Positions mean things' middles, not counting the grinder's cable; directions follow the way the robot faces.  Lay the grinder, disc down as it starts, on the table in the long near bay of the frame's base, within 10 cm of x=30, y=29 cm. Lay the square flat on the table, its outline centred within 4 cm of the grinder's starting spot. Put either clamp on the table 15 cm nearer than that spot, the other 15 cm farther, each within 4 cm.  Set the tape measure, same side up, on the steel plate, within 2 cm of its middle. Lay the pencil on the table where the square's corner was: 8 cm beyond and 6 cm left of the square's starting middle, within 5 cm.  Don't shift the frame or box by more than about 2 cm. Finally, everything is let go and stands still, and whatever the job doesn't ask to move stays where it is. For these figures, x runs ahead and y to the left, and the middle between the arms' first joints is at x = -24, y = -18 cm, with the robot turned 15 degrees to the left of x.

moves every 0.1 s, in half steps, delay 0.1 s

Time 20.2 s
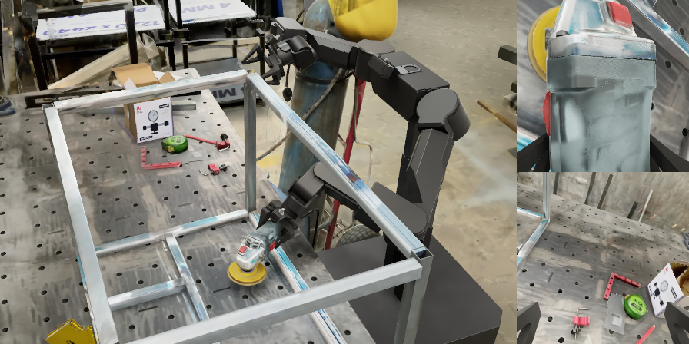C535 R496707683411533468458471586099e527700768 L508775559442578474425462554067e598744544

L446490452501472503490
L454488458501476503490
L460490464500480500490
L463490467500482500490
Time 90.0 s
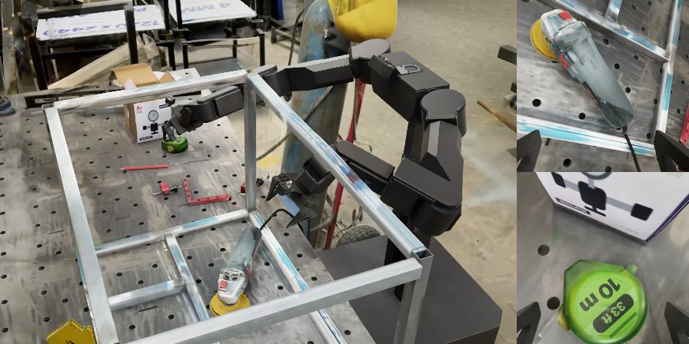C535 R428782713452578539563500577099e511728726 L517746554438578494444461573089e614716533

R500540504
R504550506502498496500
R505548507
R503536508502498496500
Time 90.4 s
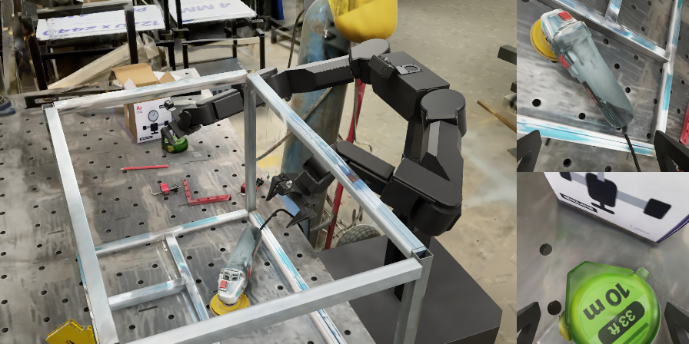C535 R427788713451578538561500579099e511730725 L517746554438578494444461573089e614716533

R501528507
R503528508
R504530505501498498500
R505530503
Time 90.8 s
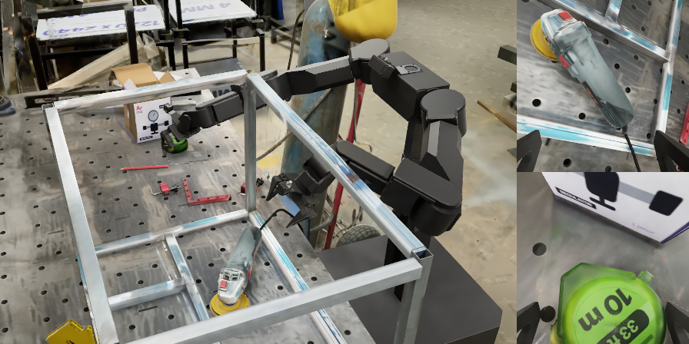C535 R426790714450578538561500579099e511731724 L517746554438578494444461573089e614716533

R505532503
R505526503
R506518501
R505514503
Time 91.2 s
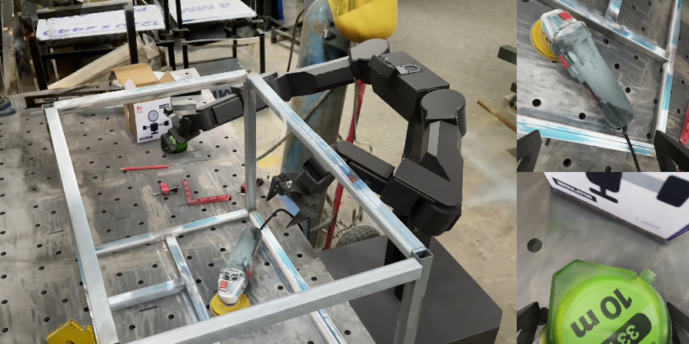C535 R426793714450578537560500580099e512732724 L517746554438578494444461573089e614716533

R505512503
R505512503
R505510503
R504506502
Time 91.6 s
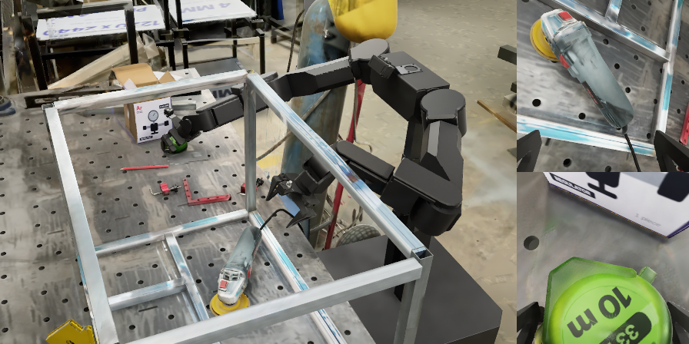C535 R426794714450578537560500580099e512733724 L517746554438578494444461573089e614716533

hold
hold
hold
R499500502500498500460
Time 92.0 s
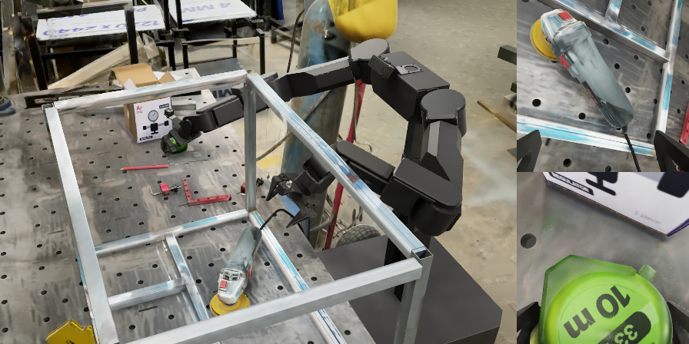C535 R426794714451578538560500580099e512733724 L517746554438578494444461573089e614716533

R499500502500498500460
R500500500500500500460
R500502496500498500460
R500502500500500500460
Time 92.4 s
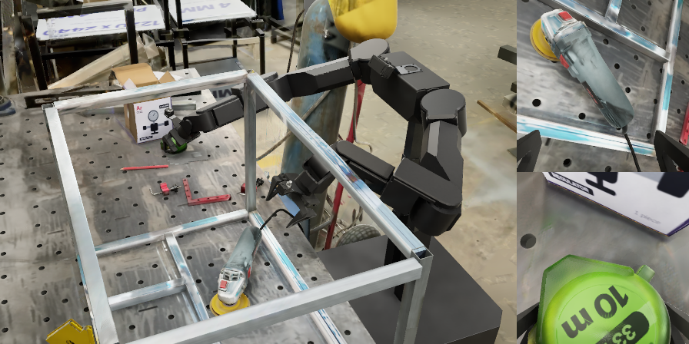C535 R426794714451578538560500580091e512733724 L517746554438578494444461573089e614716533

R500484500
R500466500
R497448496
R490434502
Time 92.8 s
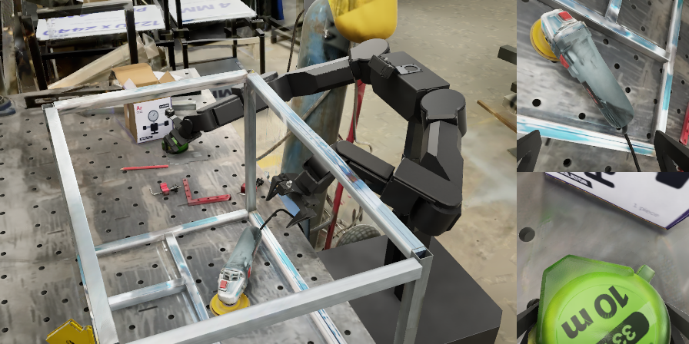C535 R428794713453580537560499580091e512733725 L517746554438578494444461573089e614716533

R484438501501498507490
R481452502501498507490
R488470501
R489476503502500505490
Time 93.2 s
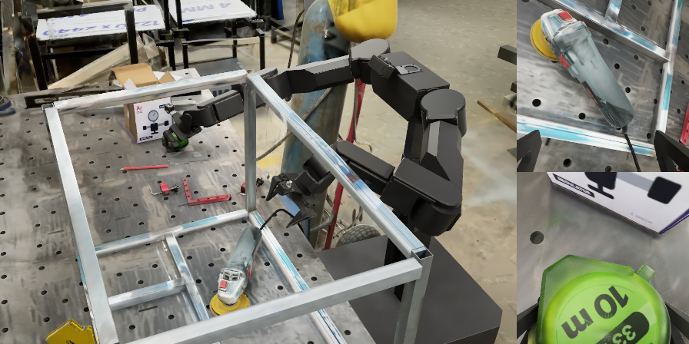C535 R428790713453581536560499580091e511730726 L517746554438578494444461573089e614716533

R489474503502500505490
R489474503
R490476502
R492482503
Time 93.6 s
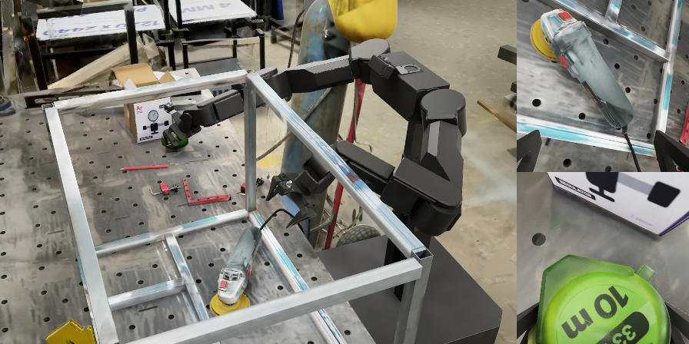C535 R427787713452580536559500580091e511729726 L517746554438578494444461573089e614716533

R496492503
hold
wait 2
R509498491502494501490
R519496481502490501490
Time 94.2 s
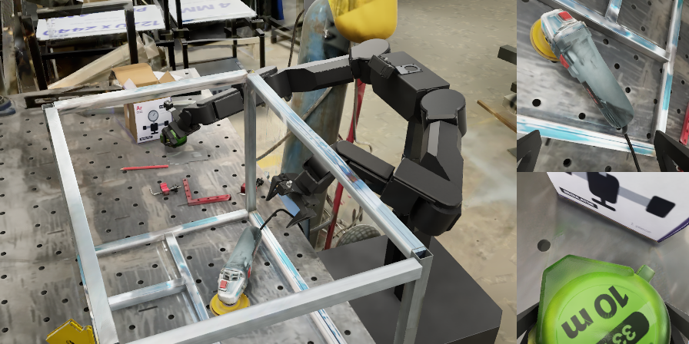C535 R427786713451579536559500581091e511729728 L517746554438578494444461573089e614716533

R538500461500478500490
R549508449499474497490
R543510452499476497490
R530518459498482499490
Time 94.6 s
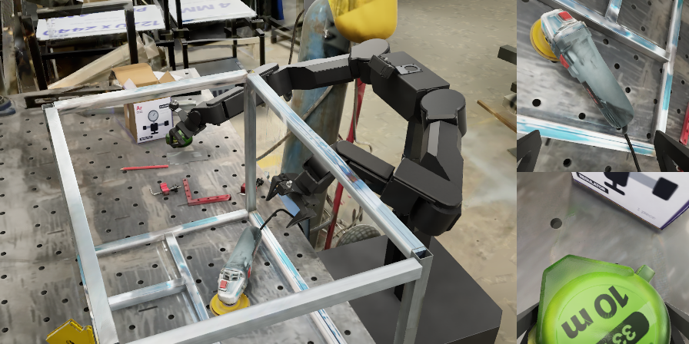C535 R434785707447579530548499588091e513730734 L517746554438578494444461573089e614716533

R524526470498486499490
R523534481499490497490
R520530488499492497490
R512516490498494499490
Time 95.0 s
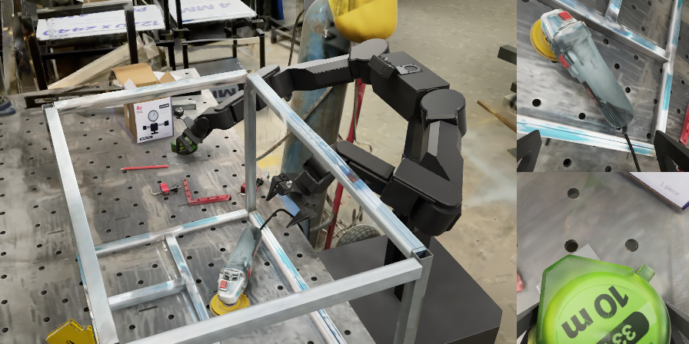C535 R438789702445579526541499591091e514732736 L517746554438578494444461573089e614716533

R505514494
R501518498
R502524501
R502524501
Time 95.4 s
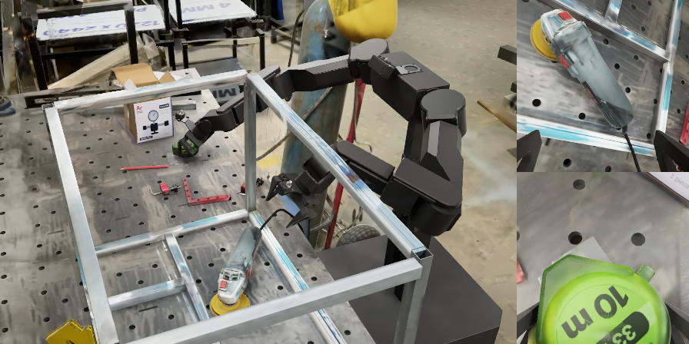C535 R438791701443579524539499592091e514734737 L517746554438578494444461573089e614716533

R501524498
R500520500
R501514503
R501510498
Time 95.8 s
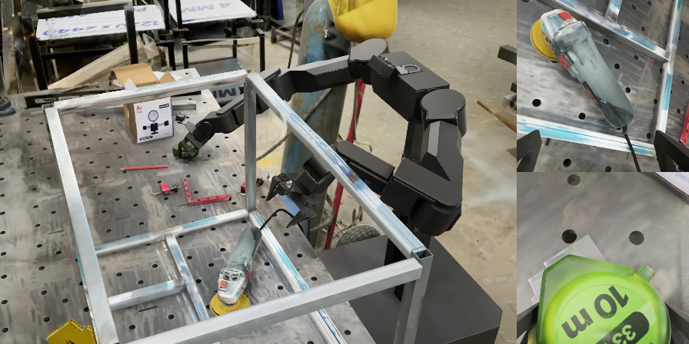C535 R438793703444579525539499592091e515735737 L517746554438578494444461573089e614716533

R500508496
R502508496
R502508496
R502508496
R502506496
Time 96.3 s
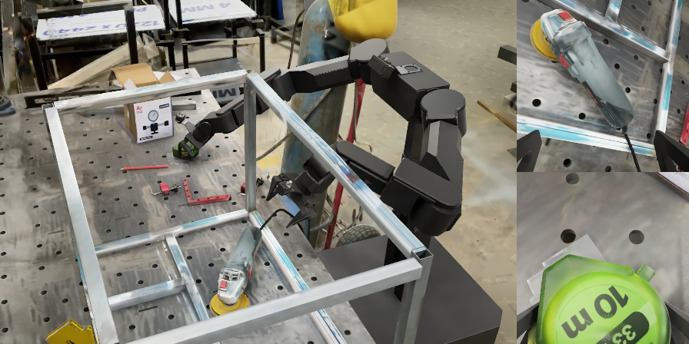C535 R438794703444579525540499592091e515736737 L517746554438578494444461573089e614716533

hold
hold
hold
R500502500500500500514
R500502500500500500510
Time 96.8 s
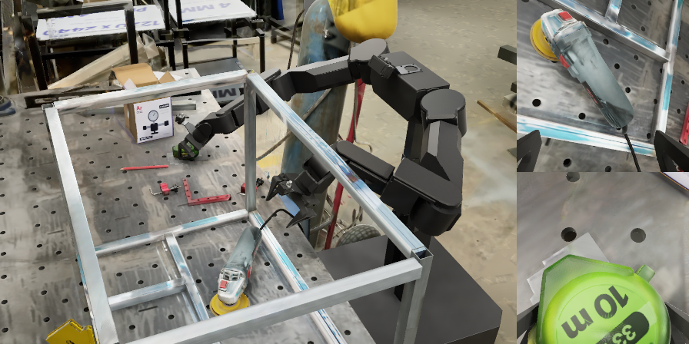C535 R438794702444579525540500592091e515736737 L517746554438578494444461573089e614716533

R500502500500500500509
R503504499
R503504499
R503504499
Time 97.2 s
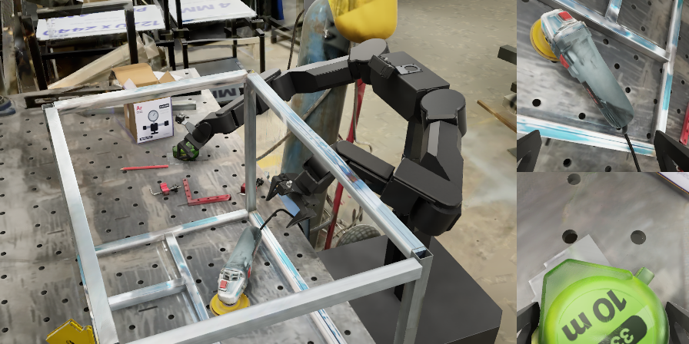C535 R438793702444579525540500592099e514735736 L517746554438578494444461573089e614716533

R503504499
R504486500
R505466498
R505428498
R509398496
R515400532
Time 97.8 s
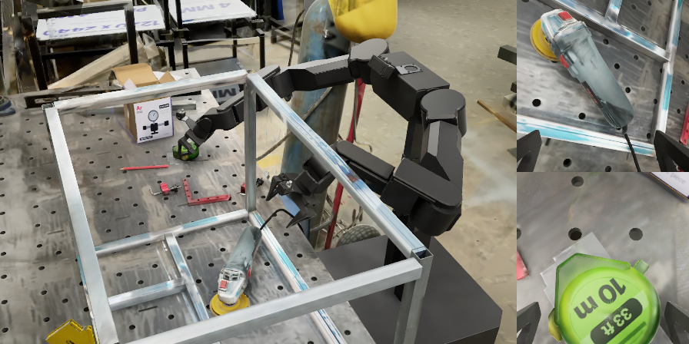C535 R440783701446580525541500591099e514730739 L517746554438578494444461573089e614716533

R523420561
R523460557
R514484530
R510494507
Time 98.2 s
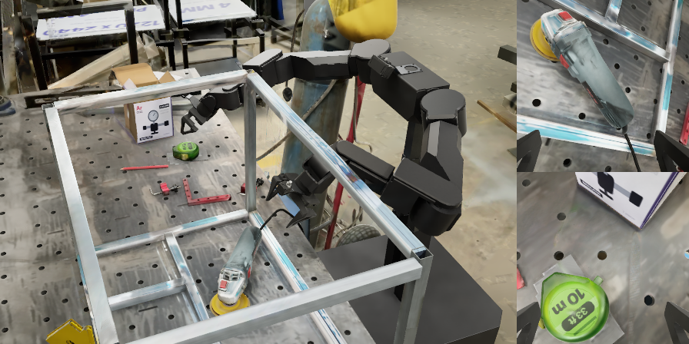C535 R443772712444579526542500591099e516722748 L517746554438578494444461573089e614716533

R510492503
R508490511
R508490515
R505492516
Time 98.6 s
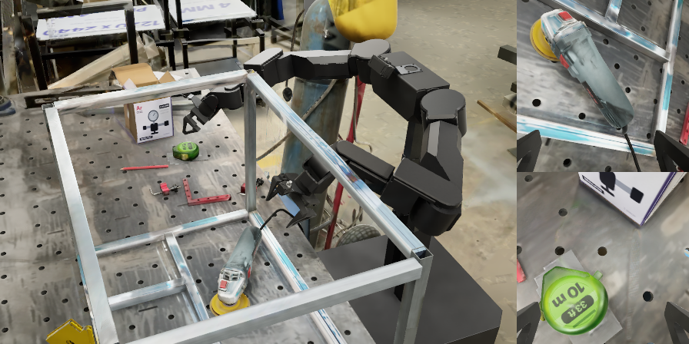C535 R444772711444579524540500592099e516721749 L517746554438578494444461573089e614716533

R503494508
R503494504
R503496504
R503496504
R503496504
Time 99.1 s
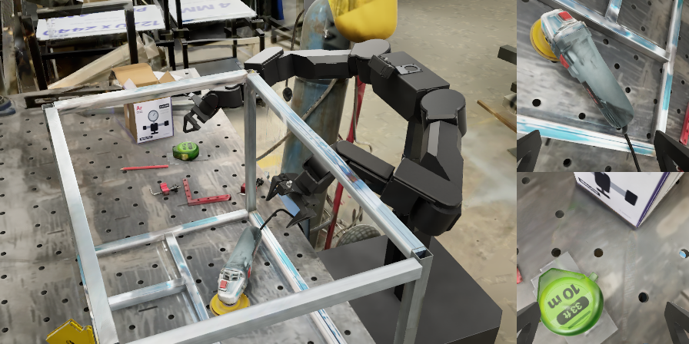C535 R444771712444579524540500592099e516721750 L517746554438578494444461573089e614716533

R503496504
R501498503
hold
hold
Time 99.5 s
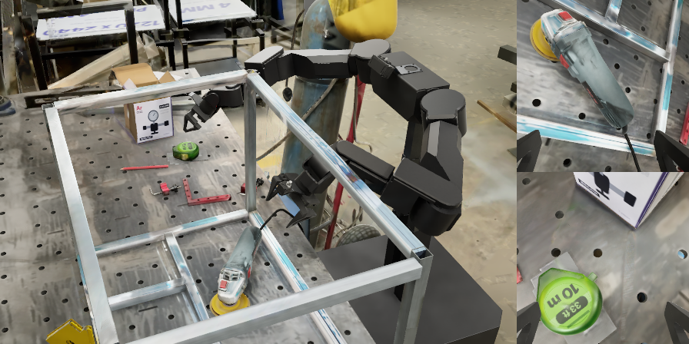C535 R444771712443579524540500592099e517721751 L517746554438578494444461573089e614716533

hold
hold
hold
hold
